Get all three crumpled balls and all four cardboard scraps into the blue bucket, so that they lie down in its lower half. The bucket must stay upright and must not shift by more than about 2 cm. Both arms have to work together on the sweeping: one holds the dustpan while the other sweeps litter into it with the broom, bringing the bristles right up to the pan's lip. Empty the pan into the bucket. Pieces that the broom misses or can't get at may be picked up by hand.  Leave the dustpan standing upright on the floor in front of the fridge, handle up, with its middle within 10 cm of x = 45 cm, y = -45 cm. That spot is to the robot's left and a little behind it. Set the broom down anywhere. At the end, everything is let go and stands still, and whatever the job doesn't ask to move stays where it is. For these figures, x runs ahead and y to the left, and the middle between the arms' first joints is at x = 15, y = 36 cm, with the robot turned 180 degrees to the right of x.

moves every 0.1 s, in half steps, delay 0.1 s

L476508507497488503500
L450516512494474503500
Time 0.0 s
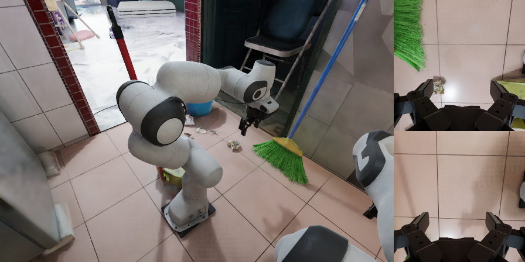C541 R640652329504600501424504435085e546571253 L561654426501600502421502438085e468571350

L405532523490450507491
L365548532484432510491
L330560536483416511484
L309564537483406514493
L300568534483400514486
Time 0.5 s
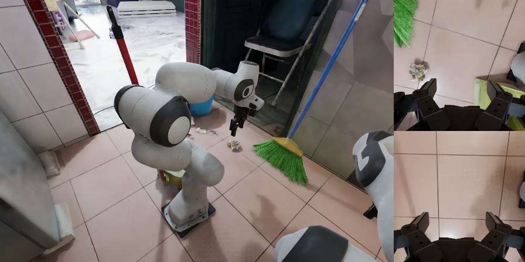C541 R640652329504600501424504435085e546571253 L540661433497600491452491413069e471571346

L300568528482400515493
L303570523482398515485
L309572520480398517493
L312578520480400520490
L313584521480404525500
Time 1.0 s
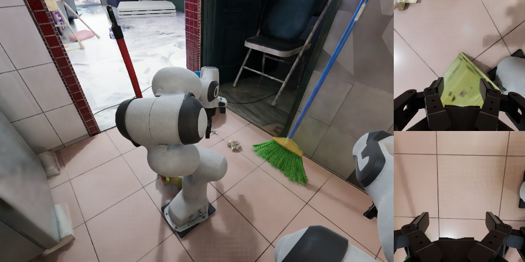C541 R640652329504600501424504435085e546571253 L501673440501598479521479405053e480569345

L313590524483408531500
L313592524484412535500
L312590523486416537500
L310588521486418540500
L325582519486424537500
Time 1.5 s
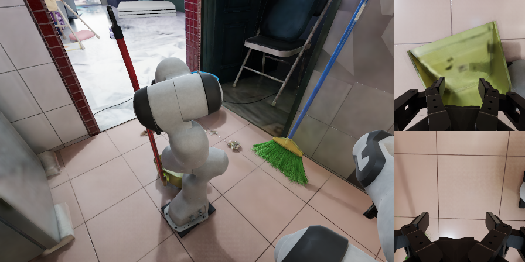C541 R640652329504600501424504435085e546571253 L471687443497596473568482429051e487565358

L340576515487432532500
L374562512487448527500
L401550508490460521500
L438532505493476516500
L465518504494488511500
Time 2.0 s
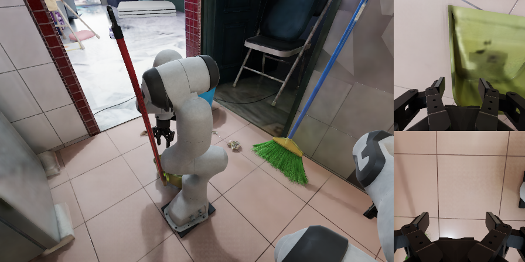C541 R640652329504600501424504435085e546571253 L449697444495594467590490457051e487563377

L480508503497494508500
L486504500499498507500
L487504499497498506500
L489504497497498506500
L492504497
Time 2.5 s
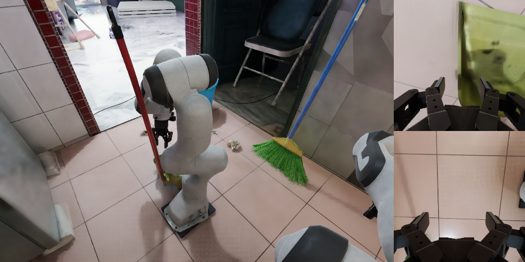C541 R640652329504600501424504435085e546571253 L448698445493594466591491459051e487563381

L493504499
L496504499
L497504500
hold
hold
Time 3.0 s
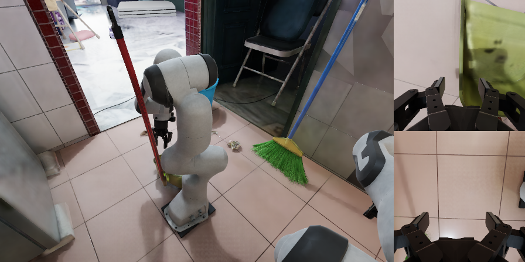C541 R640652329504600501424504435085e546571253 L447698444492593465591492459051e487563382

hold
hold
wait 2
L503522494501502499500
L503544489501504499500
L502570479
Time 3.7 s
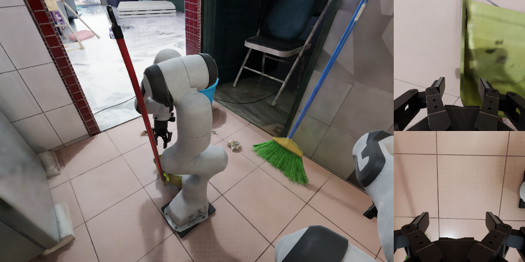C541 R640652329504600501424504435085e546571253 L446699445492594465591493459051e487564384

L502590467
L500588463
L499578465
L497550475499502499460
L497524483499502499460
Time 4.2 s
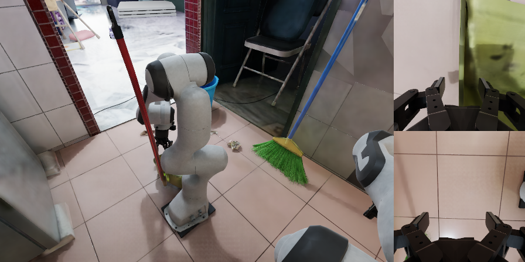C541 R640652329504600501424504435085e546571253 L447714441492593465591492459050e486565392

L499506490501502499460
L500498494501502499465
L499496496501502499481
L500496494501502499490
L500496494501502499494
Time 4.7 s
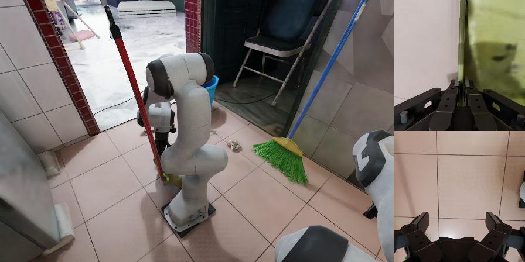C541 R640652329504600501424504435085e546571253 L446715440491593464591492459006e486566395

L501496493501502499494
L506496494501502499494
L507496496
L509496497
L509496497
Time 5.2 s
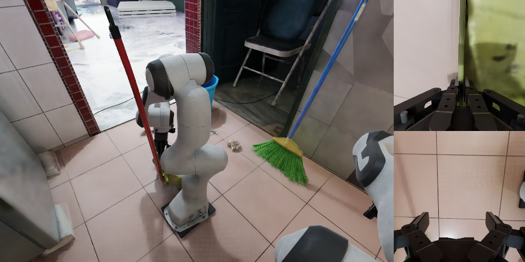C541 R640652329504600501424504435085e546571253 L445715440491593465591493458006e486566395

L507496499
L506496500
L503496503
L500496503
L499498504
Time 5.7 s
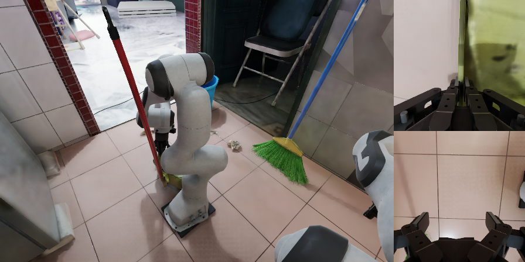C541 R640652329504600501424504435085e546571253 L447715439492593465590492458006e486565393

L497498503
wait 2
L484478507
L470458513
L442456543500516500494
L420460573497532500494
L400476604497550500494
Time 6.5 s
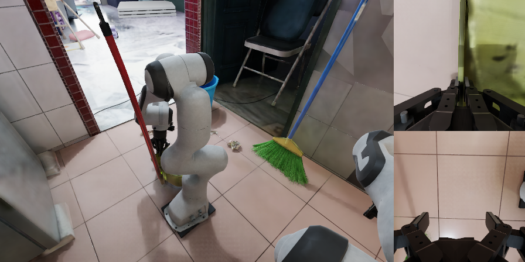C541 R640652329504600501424504435085e546571253 L442710444491594468587492452006e485565393

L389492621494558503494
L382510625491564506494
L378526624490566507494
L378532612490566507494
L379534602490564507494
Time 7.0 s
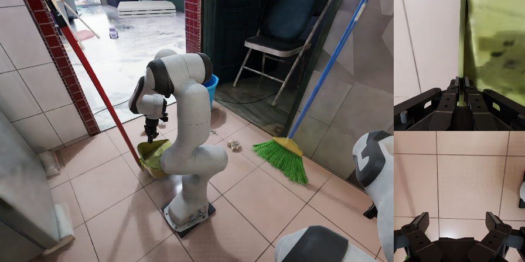C541 R640652329504600501424504435085e546571253 L424704465479595476561494421001e484568402

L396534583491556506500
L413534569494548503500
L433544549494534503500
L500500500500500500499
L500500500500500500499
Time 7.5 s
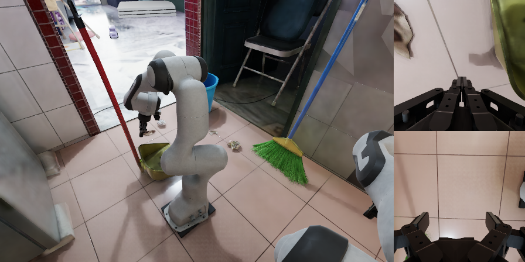C541 R640652329504600501424504435085e546571253 L410705475471594481538493408001e482573411

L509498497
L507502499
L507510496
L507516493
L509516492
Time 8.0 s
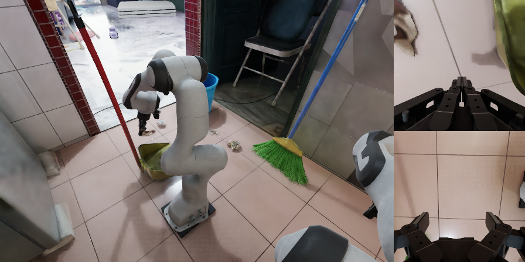C541 R640652329504600501424504435085e546571253 L410703475471594482538494408001e482572410

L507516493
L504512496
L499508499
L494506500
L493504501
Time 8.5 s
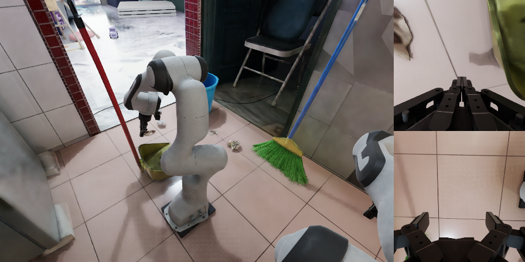C541 R640652329504600501424504435085e546571253 L412704474472594481537492408001e482572410

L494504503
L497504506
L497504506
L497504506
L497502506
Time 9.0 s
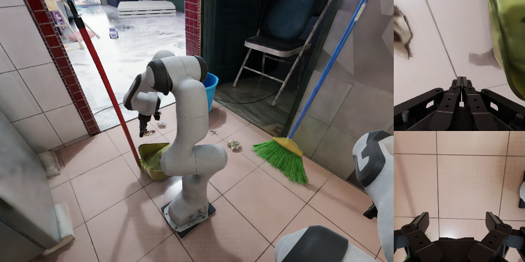C541 R640652329504600501424504435085e546571253 L412705474472594481539493408001e481573410

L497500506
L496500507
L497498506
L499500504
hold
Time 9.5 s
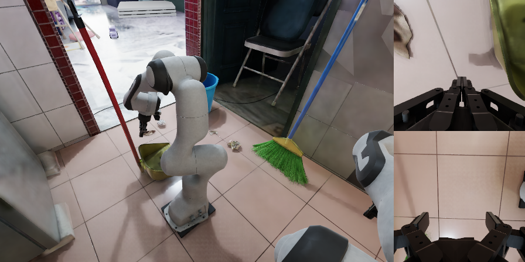C541 R640652329504600501424504435085e546571253 L411705474471594481539493408001e481573411

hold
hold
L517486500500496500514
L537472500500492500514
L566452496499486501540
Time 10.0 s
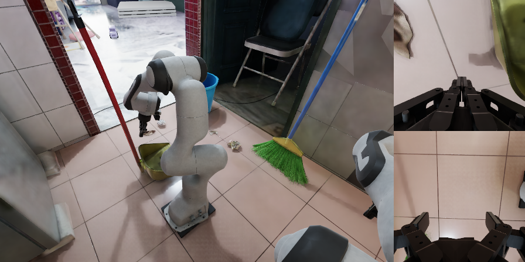C541 R640652329504600501424504435085e546571253 L412705475471594481540493409013e482572410

L595432491497482500530
L608438472497470500535
L611454453499462501523
L591480438499464501510
L571502433497470500500
